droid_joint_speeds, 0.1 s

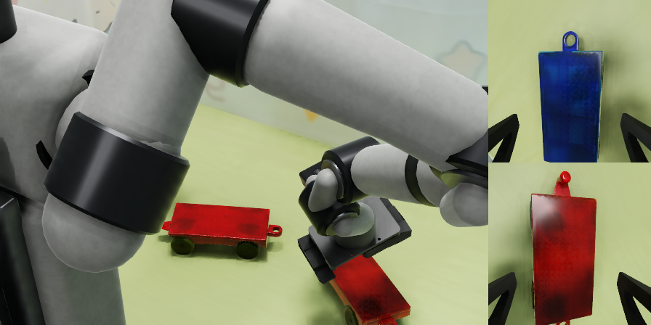R joints -49 68 -83 -120 43 39 14, 345 -214 93, 42 6 -91, 76 -57 31, 89. L joints -9 59 -34 -135 41 74 18, 373 198 92, 39 4 -92, -65 -70 -30, 89. Camera -364 -460 792, 69 42 -59, 52 -86 0

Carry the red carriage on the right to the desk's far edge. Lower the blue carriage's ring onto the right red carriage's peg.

[0.15, -0.07, 0.02, 0.08, 0.00, -0.03, 0.11, 0.01, 0.07, -0.03, -0.04, 0.06, -0.19, -0.07, -0.06, 0.00]
